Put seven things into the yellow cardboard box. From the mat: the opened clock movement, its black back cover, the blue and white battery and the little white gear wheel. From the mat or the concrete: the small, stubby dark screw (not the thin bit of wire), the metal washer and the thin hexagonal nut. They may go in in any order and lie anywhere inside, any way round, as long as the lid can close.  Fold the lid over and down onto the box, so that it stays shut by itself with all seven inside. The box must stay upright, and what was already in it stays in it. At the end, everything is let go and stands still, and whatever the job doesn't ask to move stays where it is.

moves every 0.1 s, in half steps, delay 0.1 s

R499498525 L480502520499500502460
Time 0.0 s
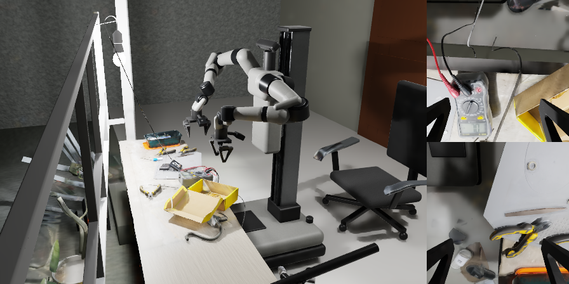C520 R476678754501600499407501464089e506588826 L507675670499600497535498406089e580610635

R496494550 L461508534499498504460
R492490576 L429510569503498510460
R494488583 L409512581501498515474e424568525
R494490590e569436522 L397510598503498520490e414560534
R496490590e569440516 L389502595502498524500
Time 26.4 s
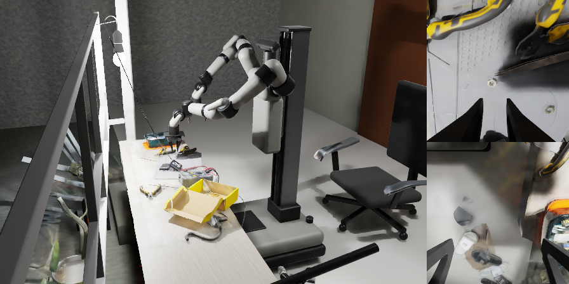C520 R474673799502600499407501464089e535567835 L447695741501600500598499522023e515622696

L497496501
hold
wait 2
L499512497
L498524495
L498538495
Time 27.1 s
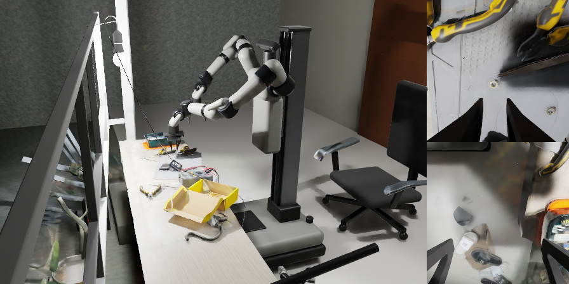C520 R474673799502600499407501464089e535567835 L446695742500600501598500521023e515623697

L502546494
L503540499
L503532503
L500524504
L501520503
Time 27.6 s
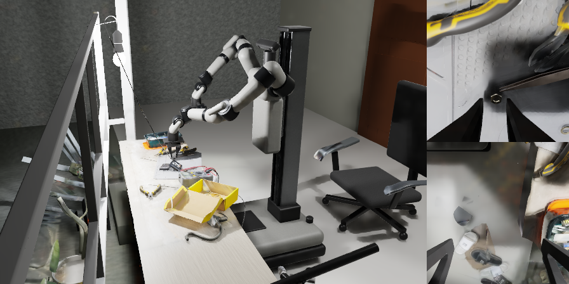C520 R474673799502600499407501464089e535567835 L446704741500600501598499522023e516626699

L501512503
L502508501
L504508500501500498484
L504508500501500498484
L507508498499500497493
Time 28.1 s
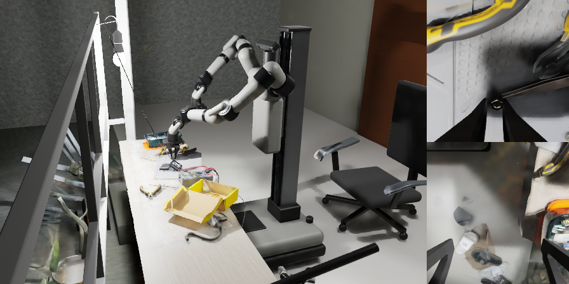C520 R474673799502600499407501464089e535567835 L445705741500600501598500521012e516626700

L507508498
L507508498
L507506498
L505498498
L505488498
L502468501
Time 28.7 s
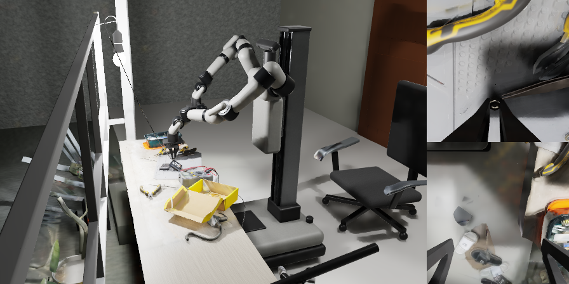C520 R474673799502600499407501464089e535567835 L445704742500600501598500521009e515626700

L501454503
L498452495
L501456492
L501474492
L500490494
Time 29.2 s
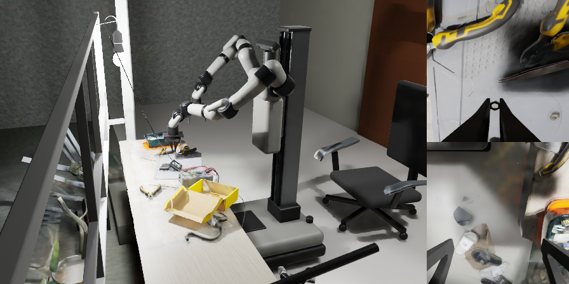C520 R474673799502600499407501464089e535567835 L445695743500600502598500521009e515623697

L504498495
L503498497
L504500495
hold
hold
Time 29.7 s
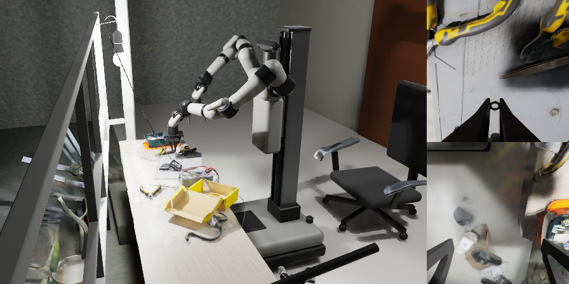C520 R474673799502600499407501464089e535567835 L446695742500600501598499521009e514622697

hold
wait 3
L501474498
L501448496
L510436474501506503500
L520442452499508502500
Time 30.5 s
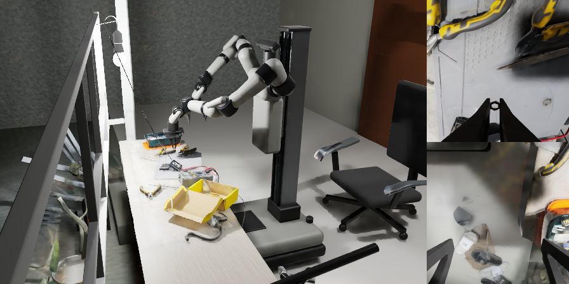C520 R474673799502600499407501464089e535567835 L447688742501600502598499519009e515619693

L532472420496508499500
L535492408498508499500
L541504409498510499500
L542506413498512499500e542476418
L538502418499514502500e544470423
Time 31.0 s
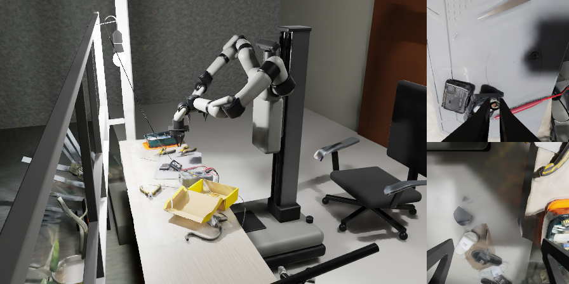C520 R474673799502600499407501464089e535567835 L458683723503600502599497510009e523614671

L532496416499514504500
L533498414499516504500
L536502415499516504500
L536504415499516504500
L536502417499516502500
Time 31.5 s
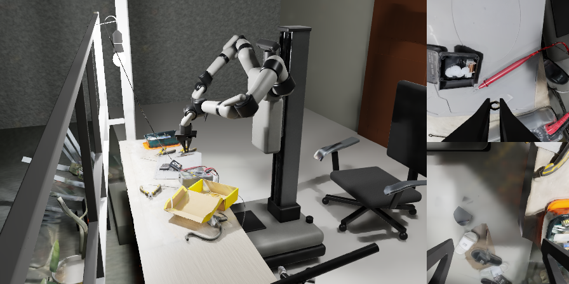C520 R474673799502600499407501464089e535567835 L467682706501600502600499496009e535609656

L536500417499516502500
L535498419499516504500
L535498419499516504500
L535498419501516503500
L535498419501516503500
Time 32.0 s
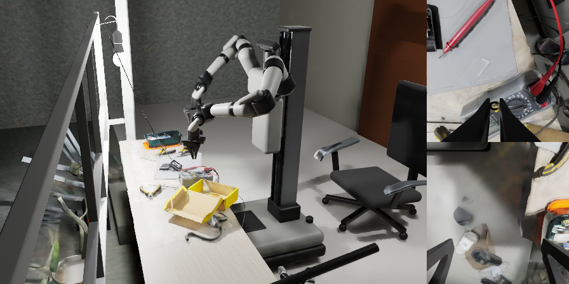C520 R474673799502600499407501464089e535567835 L477683687502600501598498481009e550601645

L536498417500516504500
L532494420500516504500
L531494420499516504500
L527492418498514506500
L530494415500514506500e553482490
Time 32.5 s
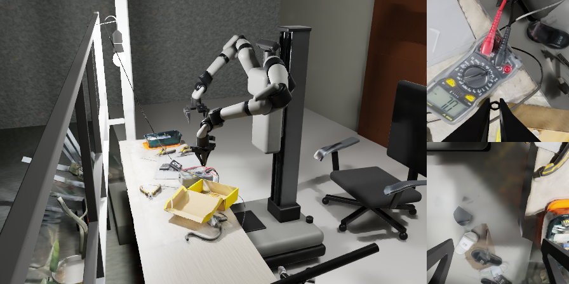C520 R474673799502600499407501464089e535567835 L489684669503600502594498465009e564594640

L531494413500512506500e550484491
L536500415499510504500
L543506422500512500500
L539502421499512502500
L533498418500508504500
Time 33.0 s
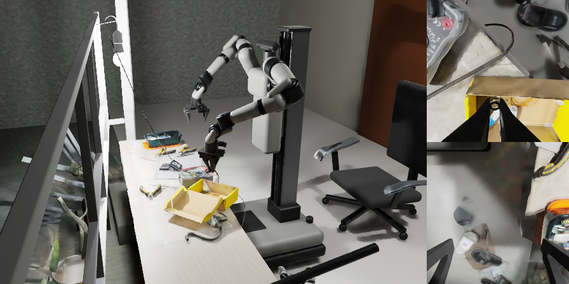C520 R474673799502600499407501464089e535567835 L498683649502600501589499454009e575589638

L535498419501508503500
L535514424
L531526430
L524544454
L516556470
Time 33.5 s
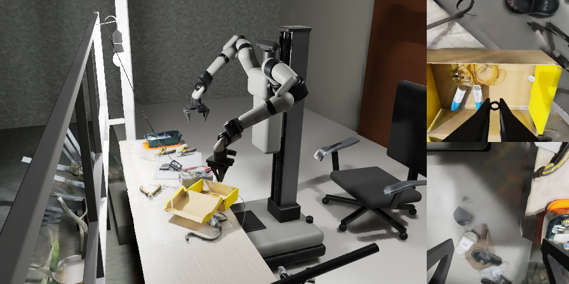C520 R474673799502600499407501464089e535567835 L507686631501600500587499451009e579588638

L504564491
L496568500
L488560510
L486550510
L489526500500500504511
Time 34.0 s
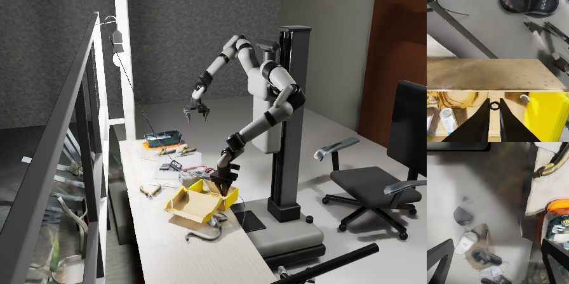C520 R474673799502600499407501464089e535567835 L511701627503600501587498451009e576595637

L489508500500500504511
L487500501500500504508
L487498499
L489498500
L492500503
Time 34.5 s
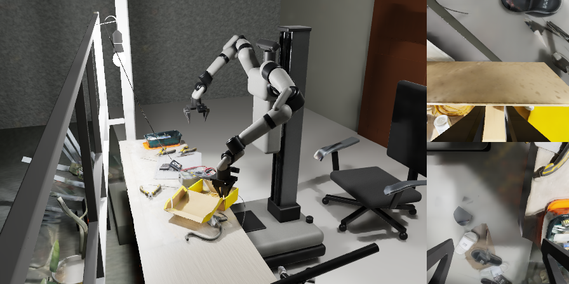C520 R474673799502600499407501464089e535567835 L510703627501600501587499451018e576597637

L495502502
hold
hold
hold
hold
